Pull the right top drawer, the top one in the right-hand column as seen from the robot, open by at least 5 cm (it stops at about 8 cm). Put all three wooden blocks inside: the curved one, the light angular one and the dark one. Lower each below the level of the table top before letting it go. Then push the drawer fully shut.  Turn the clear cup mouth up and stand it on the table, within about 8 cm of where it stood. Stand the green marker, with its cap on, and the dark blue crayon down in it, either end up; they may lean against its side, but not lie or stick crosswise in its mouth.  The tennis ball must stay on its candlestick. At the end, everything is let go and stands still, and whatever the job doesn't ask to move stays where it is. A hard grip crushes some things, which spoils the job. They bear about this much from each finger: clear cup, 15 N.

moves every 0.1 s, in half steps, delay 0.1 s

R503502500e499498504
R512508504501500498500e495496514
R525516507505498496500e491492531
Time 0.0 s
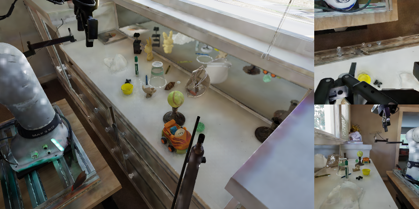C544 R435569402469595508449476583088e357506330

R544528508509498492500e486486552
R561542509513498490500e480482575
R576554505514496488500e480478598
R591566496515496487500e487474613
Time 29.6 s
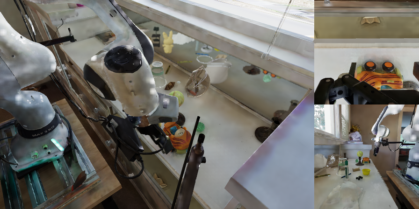C544 R497626340515598513435500576088e402493366

R482472494495504506500
R482496491498504506500
R483504492
R486504495
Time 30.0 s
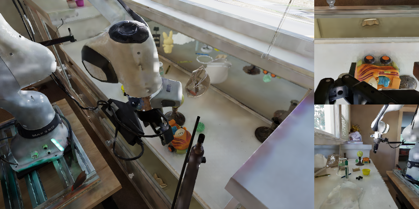C544 R497620340513599508437502577088e396493372

R491502498
R494500501
R497498500
R499496502
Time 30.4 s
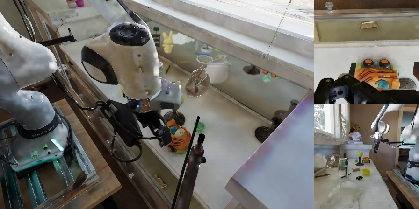C544 R496621340511599508437501578088e397493373

R498496499
hold
hold
hold
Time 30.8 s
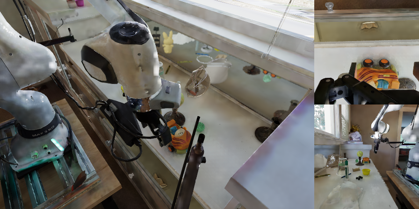C544 R496620340511599508437501578088e396493373

hold
hold
hold
R497502530500494500486
R494502561500490500486
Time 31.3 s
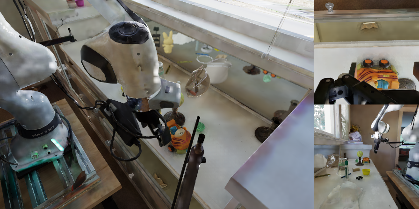C544 R495620340511599508437501578087e396493374

R491502588500488500489
R488500604501486498488
R488498612501488498489
R487496606504488498490
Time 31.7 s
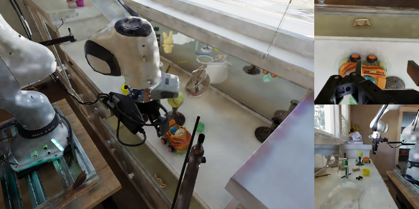C544 R494621350509599508432501573069e394493376

R487496606504488498487
R488496604506488499488
R491496591507490498490
R490496593507488498500
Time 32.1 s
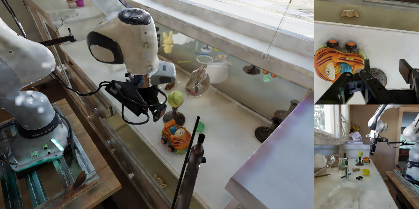C544 R492621365507599508427500568051e389494380

R489496597507488498500
R493496578507490498500
R492496580508490499500
R490496583508490499500
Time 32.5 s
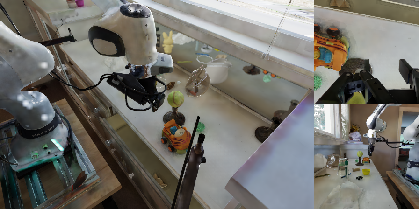C544 R490621376506599509422499563051e386495381

R490498596510486500500
R492500610510484497500
R496498588510488497500
R501500591507490498500
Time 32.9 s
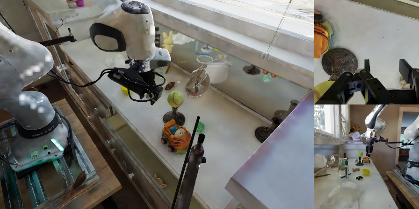C544 R487622386504599511418498557051e384495382

R506502595507488498500
R508502592508490496500
R510508603508488496500
R513514608508488496500
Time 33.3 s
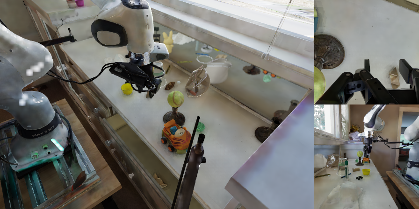C544 R486623396504599510414498551051e384495383

R514518611508486496500
R515514589510490497500
R515514579508492499500
R517512571507492498500
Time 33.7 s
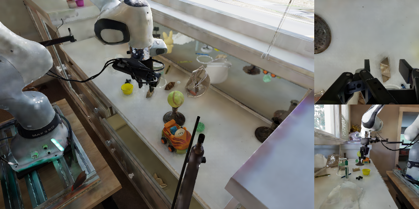C544 R485625407504599510411499546051e386495383

R518512569507492498500
R519510565507492498500
R519508557506494499500
R520506550506496499500
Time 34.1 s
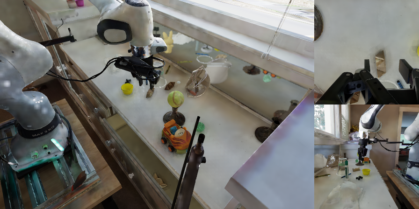C544 R485627414504599510410500543051e390495382

R520504546507496498500
R520504543507496498500
R518504542507496498500
R518502542507498498500
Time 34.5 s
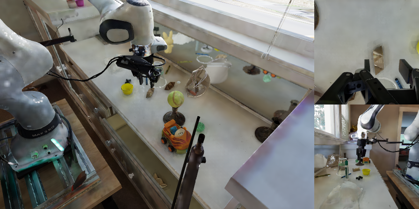C544 R485628417504600509409500541051e392494381

R518500536507498498500
R519498532507500498500
R518498526507500498500
R519498525507500498500
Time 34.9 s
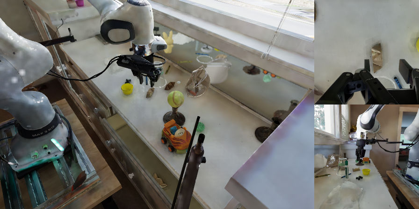C544 R485628419504600509408500540051e394494381

R517498523508500499500
R517498523508500499500
R514498521507500500500
R509500514
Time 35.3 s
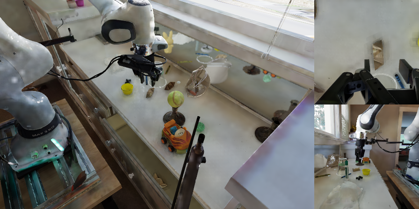C544 R486628421505599510408500540051e395494380

R506500509
hold
hold
hold
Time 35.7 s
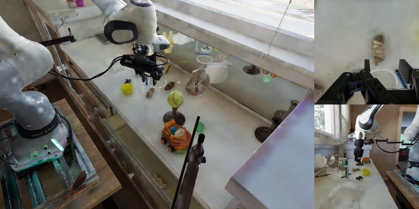C544 R488628422504599513408498540051e398494379

R498498496
R498498496
R498498496
R498498496
R498498496
R498498496
R498498496
R498524499
R499552502
R500570507
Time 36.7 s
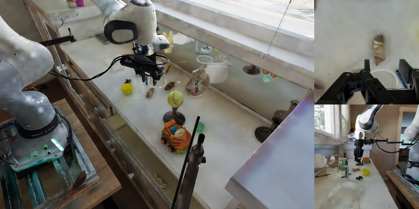C544 R488629422505599511408500540051e400494378

R499578514
R499576524511500506500
R500572530514502505500
R498562529515502507500
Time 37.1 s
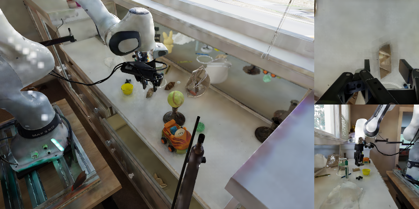C544 R488638421508600506408505539051e411495372

R494554528512502507500
R493536525510500507500
R497522520506500505500
R499512517505500504500
